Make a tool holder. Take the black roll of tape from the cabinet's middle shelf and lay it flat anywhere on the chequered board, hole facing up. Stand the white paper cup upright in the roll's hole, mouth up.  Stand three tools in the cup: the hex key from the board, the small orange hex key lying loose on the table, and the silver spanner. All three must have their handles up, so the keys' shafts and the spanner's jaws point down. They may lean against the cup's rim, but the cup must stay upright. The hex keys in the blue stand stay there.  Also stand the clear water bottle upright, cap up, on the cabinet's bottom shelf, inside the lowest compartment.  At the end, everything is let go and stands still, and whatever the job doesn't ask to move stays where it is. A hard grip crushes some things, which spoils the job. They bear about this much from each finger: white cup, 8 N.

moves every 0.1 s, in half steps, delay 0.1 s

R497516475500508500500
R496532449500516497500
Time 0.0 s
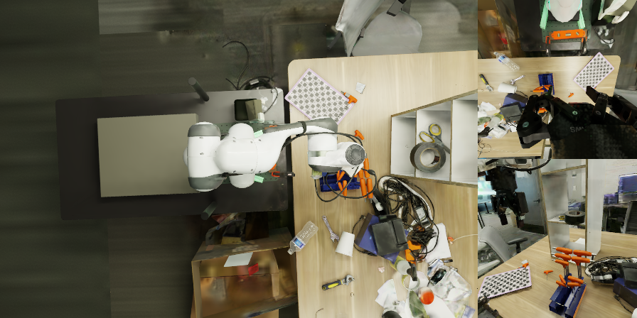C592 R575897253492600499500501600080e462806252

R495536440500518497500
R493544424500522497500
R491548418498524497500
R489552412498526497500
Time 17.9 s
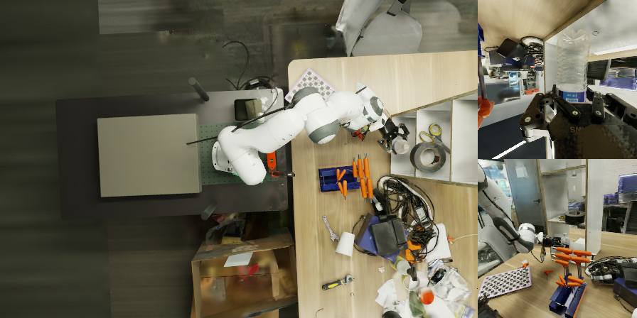C592 R679959258562520424578499563064e558859290

R562546473500490503490
R549548480502492506490
R543548482502494506490
R540548487503494508490
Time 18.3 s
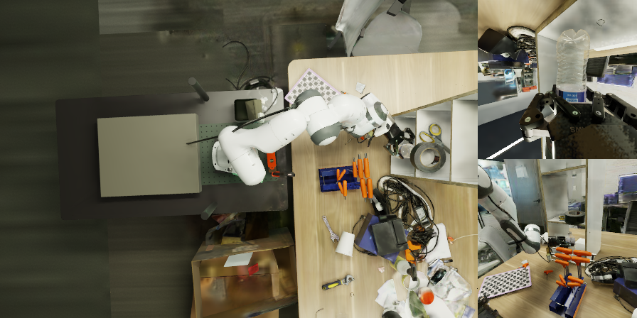C592 R685959253564518425576499565064e560863288

R537548491503494508490
R534550493501494509490
R525548497501494509490
R522552499501494509490
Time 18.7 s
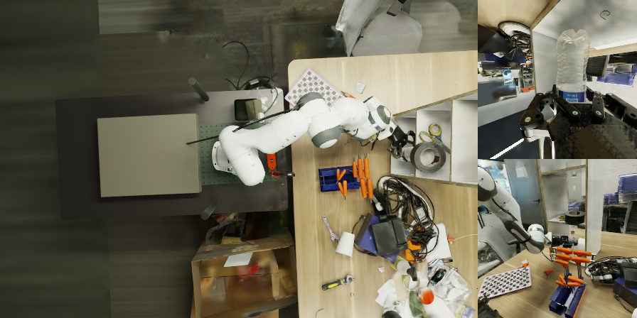C592 R689959251565518426576497565064e562865286

R518556502500494510490
R518558502500494510490
R519560499502494510490
R517558500502496510490
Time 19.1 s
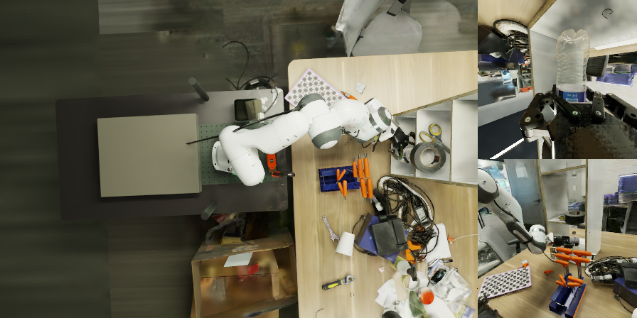C592 R691961250565517426575498566064e563867285

R516554501502496510490
R512550504501496509490
R509548509500496510490
R507548510501496512490
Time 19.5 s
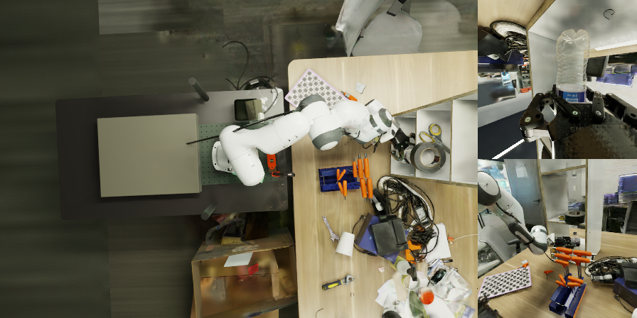C592 R692962249566517426575497566064e563869285

R506546508501496512490
R506544508501496512490
R503540505501498509516
R502530503502500506516
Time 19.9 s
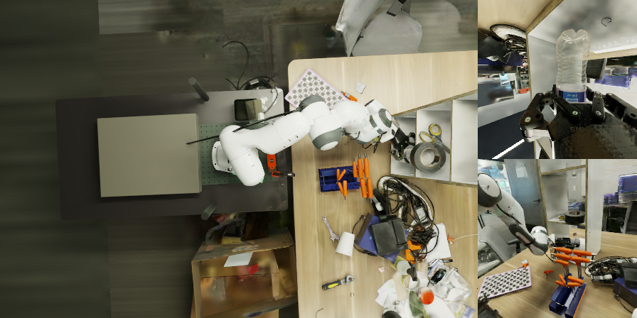C592 R692965250566519428574500568064e564871285

R501518502502500503516
R500506503501502502510
hold
R497496500
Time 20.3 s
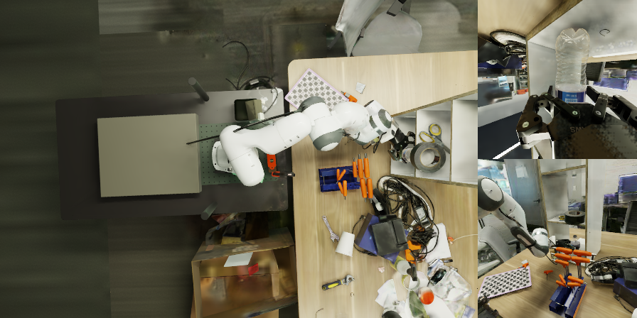C592 R693968250567520428573501568080e564873284

R494498499
R493498497
R493498497
R496498498
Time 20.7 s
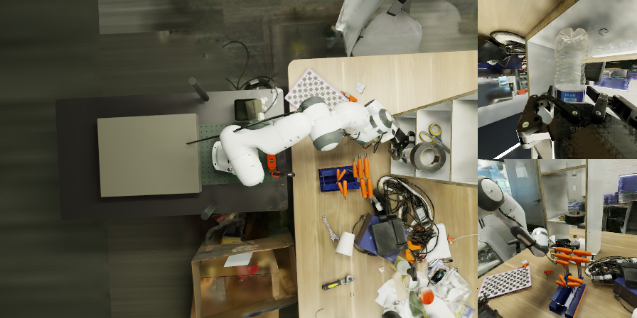C592 R693968250566521428574500568080e564873284

R496498498
R496498498
R496496498
R496496498
R496498498
R496498498
R496498498
R496498501
R496498501
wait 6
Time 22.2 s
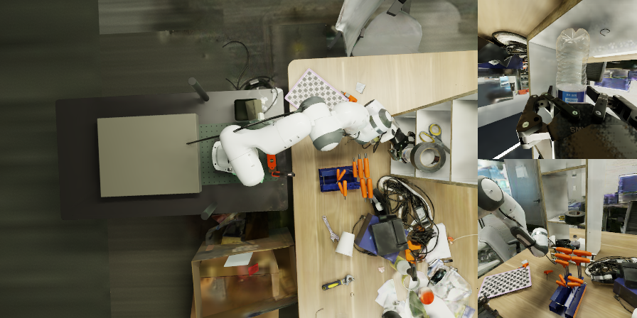C592 R692968250566521427574500567080e564872284

hold
hold
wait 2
R484496516
R466490531500502500500
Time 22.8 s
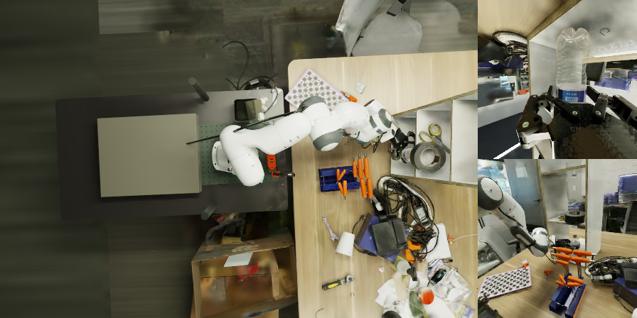C592 R691967251565521427574501567080e563871285

R450484547
R439480555502506499500
R429474560508504504500
R425472557516504508500
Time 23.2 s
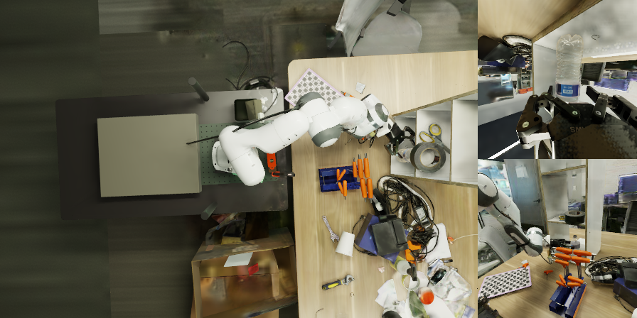C592 R684965260565522427575502566080e560865289

R432472543517502510500
R426456537525500519500
R419446538534498527500
R411422533541496534500
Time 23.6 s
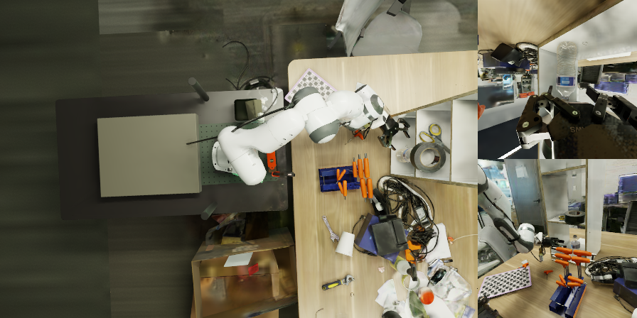C592 R674960268562535430574501567080e554850288

R408398528544496538500
R410374512545496539475
R416360498544496538475
R429352482540494536478
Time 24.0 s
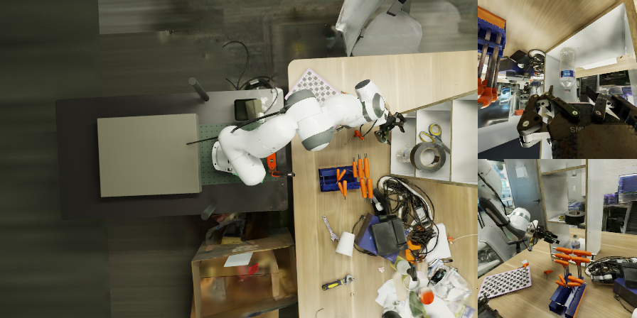C592 R663943272554559440573502568063e544829279

R442348473537492532487
R457348464535488529500
R474348460533486526500
R498352455529480521500
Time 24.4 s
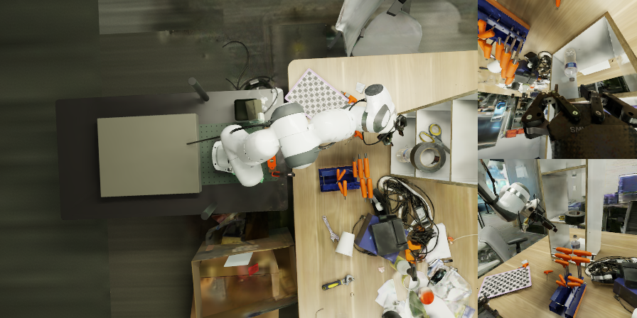C592 R656920268546576453570502572055e530814266

R521354453526474516500
R550380460521464509500
R574402463520456503500
R591438473516450498500
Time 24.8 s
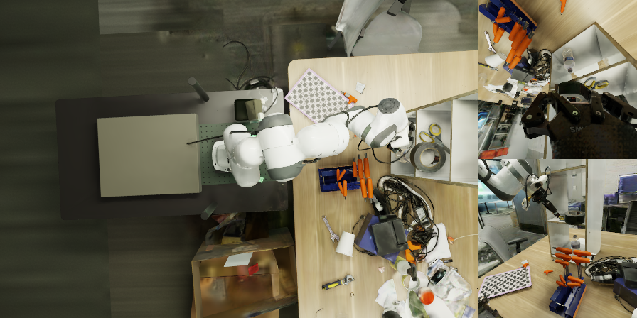C592 R660901263547583471555498583055e522809259

R602464477513450494500
R588482482507464493500
R587496488506466491500
R586504491506466491500
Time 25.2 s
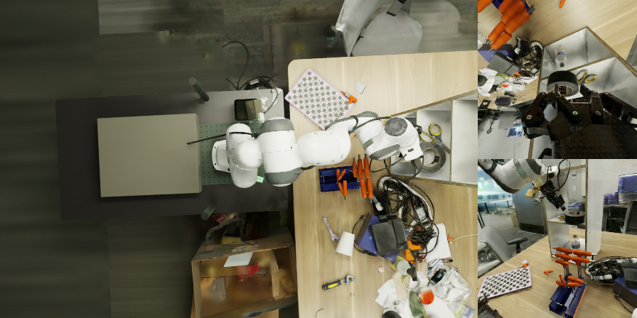C592 R667899263552584486535494593055e523809256

R582504491506470491500
R580504485505472489500
R573504483505474489500
R569504483505476489500
